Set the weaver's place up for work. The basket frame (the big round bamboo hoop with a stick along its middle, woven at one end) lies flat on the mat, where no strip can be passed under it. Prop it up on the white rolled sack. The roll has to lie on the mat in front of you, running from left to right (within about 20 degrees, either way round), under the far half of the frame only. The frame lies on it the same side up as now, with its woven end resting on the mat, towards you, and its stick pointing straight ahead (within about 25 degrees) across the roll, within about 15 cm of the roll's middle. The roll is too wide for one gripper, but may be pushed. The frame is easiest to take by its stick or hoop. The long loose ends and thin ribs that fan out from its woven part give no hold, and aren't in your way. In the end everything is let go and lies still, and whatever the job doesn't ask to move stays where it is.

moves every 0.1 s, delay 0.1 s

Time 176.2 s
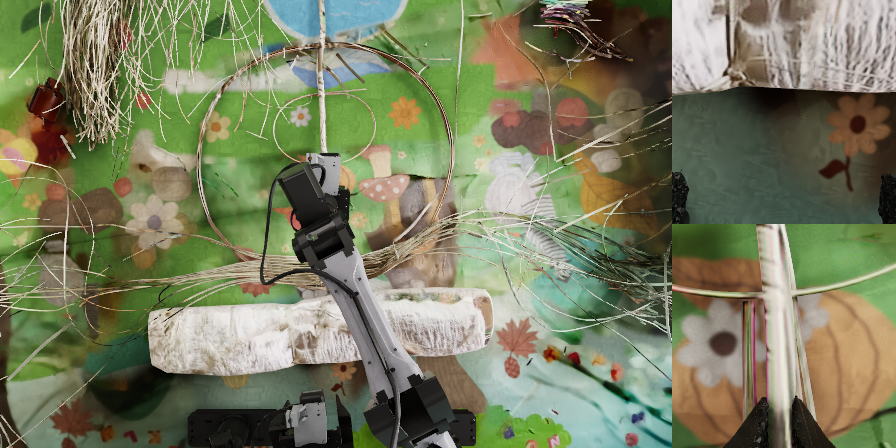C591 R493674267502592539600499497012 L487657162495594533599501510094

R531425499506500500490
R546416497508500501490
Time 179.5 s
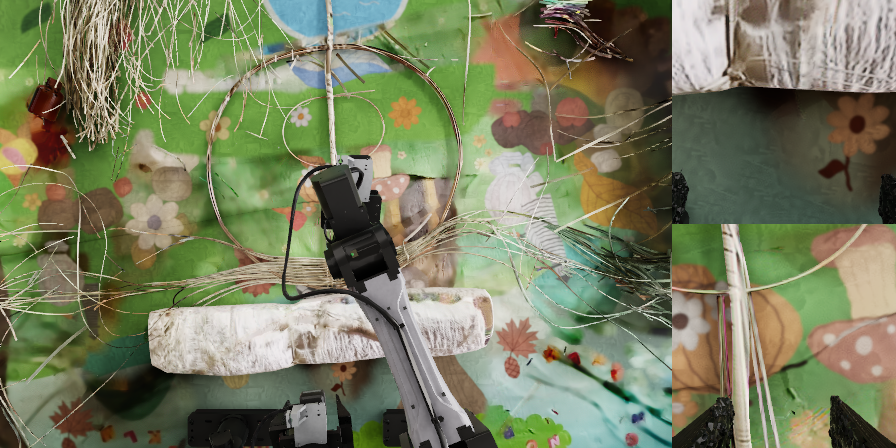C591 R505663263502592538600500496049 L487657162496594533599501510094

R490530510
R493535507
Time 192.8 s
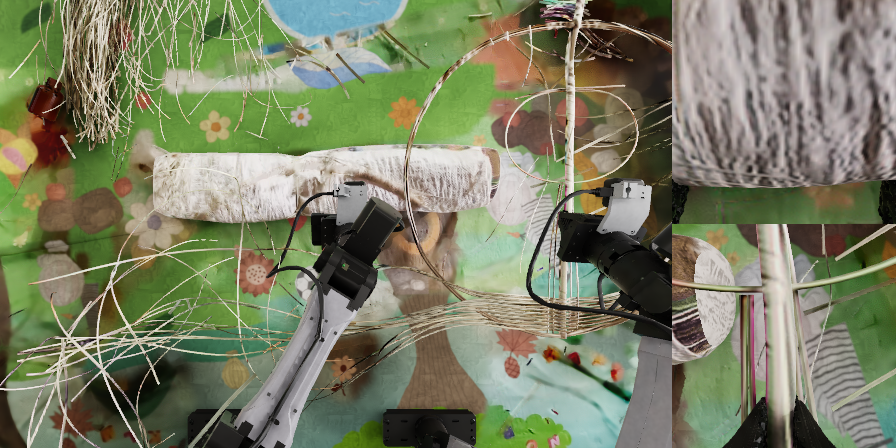C591 R597639253502589546600501493012 L504671252497593537600502501094

L500507496495504498500
L500507496495503499500
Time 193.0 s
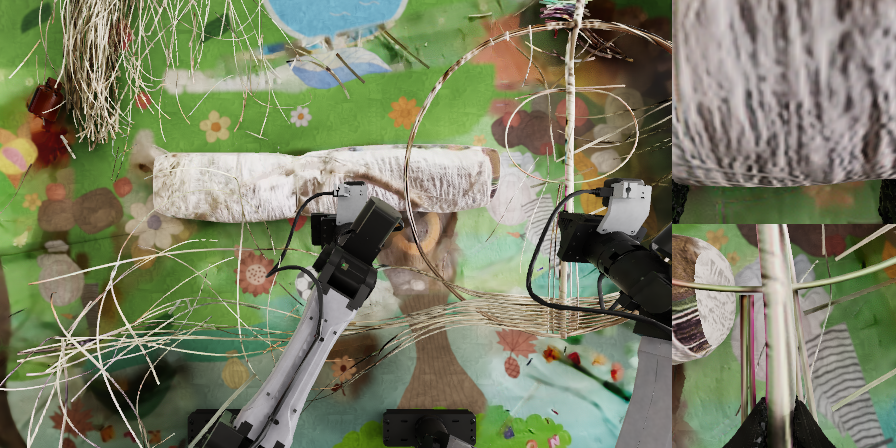C591 R597639253502589546600501493012 L504671252498593536600502500094

L500506496496502499500
L500505496497502500500
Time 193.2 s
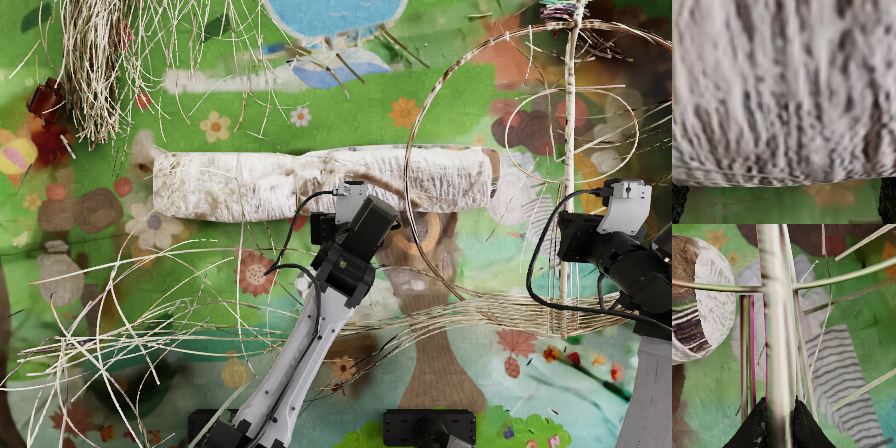C591 R597639253502589546600501493012 L504671252499594535600501499094

L500505496
L500504496
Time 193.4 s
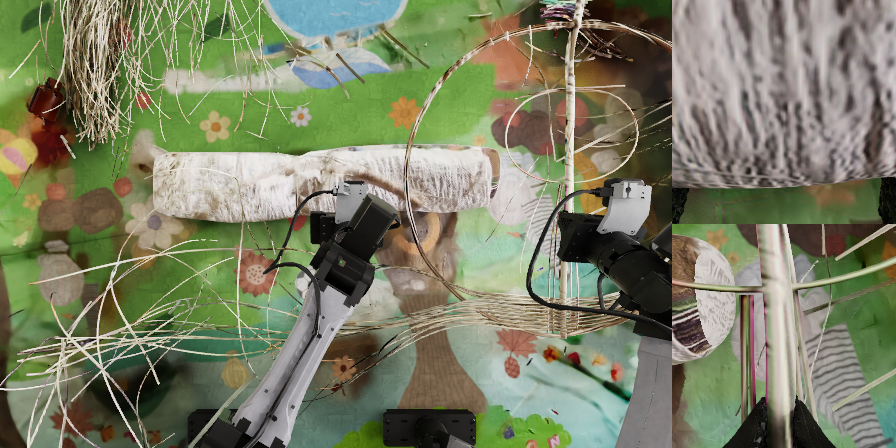C591 R597639253502589546600501493012 L504672252500594534600501498094

L500504497
L500504497
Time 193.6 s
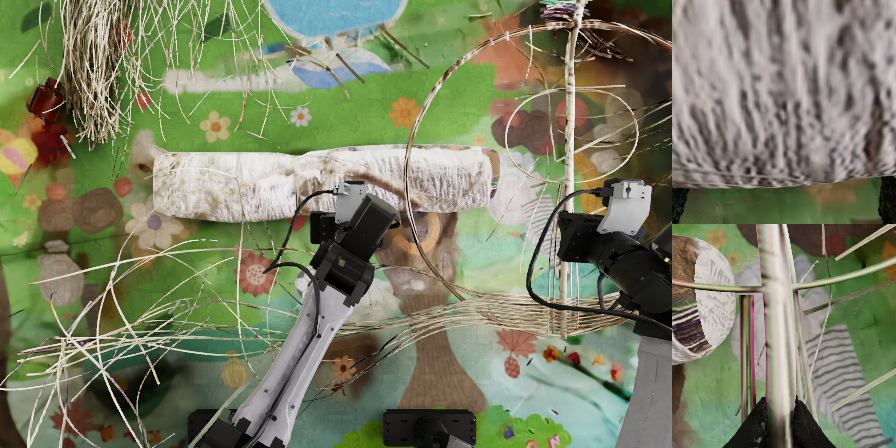C591 R597639253502589546600501493012 L504672252500594534600501497094

L500504497
L500503497
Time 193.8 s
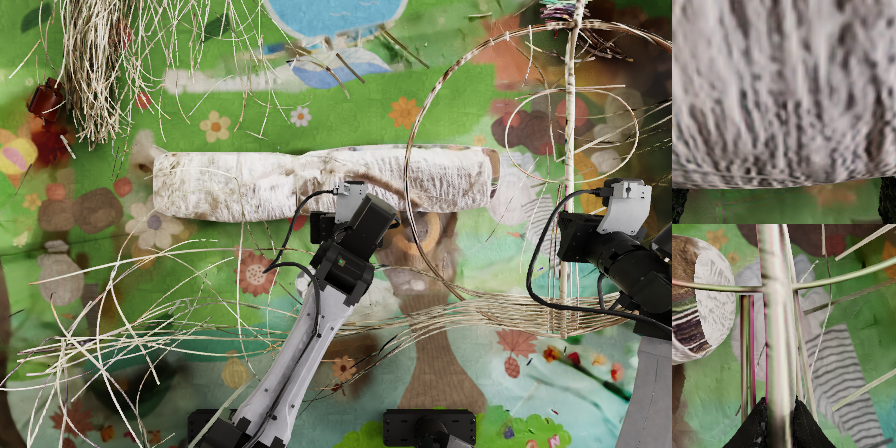C591 R597639253502589546600501493012 L504672252500594534600501497094

L500502497
L500501498
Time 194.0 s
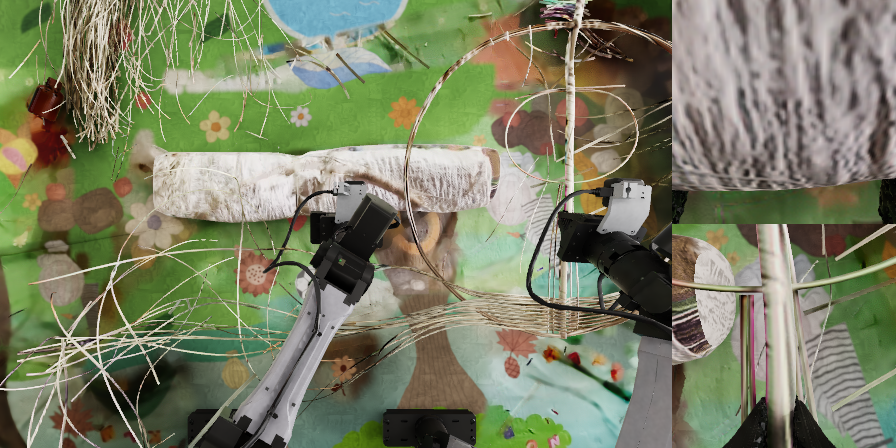C591 R597639253502589546600501493012 L504672252500594533600501497094

L500500498
L500501498
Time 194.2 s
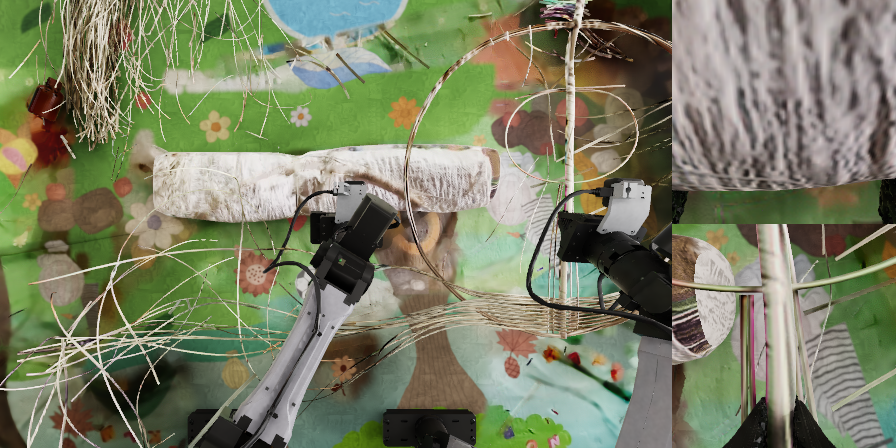C591 R597639253502589546600501493012 L504672252500594533600501497094

L500500498
L500500498
L500500498
L500500498
L500500498
L500500498
L499501498
L497497491
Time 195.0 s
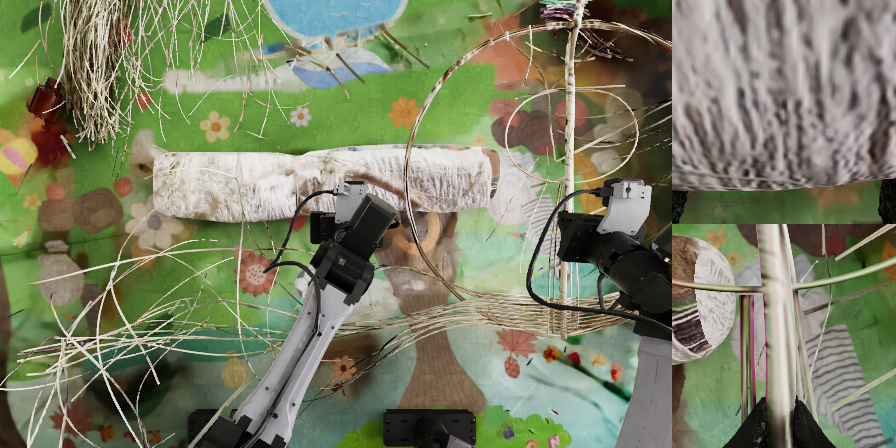C591 R597639253502589546600501493012 L504672252500594533600501497094

L495494484
L486485474
